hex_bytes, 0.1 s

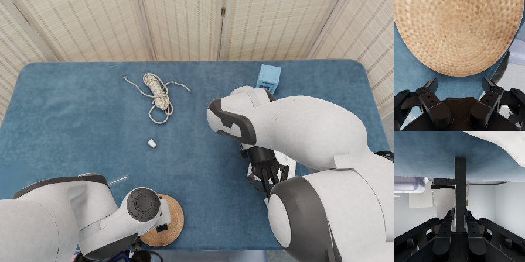R 218 764 122, 28 24 -93, 96 -3 28, 15. L -214 851 46, -31 95 -8, 24 -1 -97, 84. Camera 867, -1 92 40, 100 1 0

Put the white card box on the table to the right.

7F08137FE7F97FC81BEFD800800800800800800016
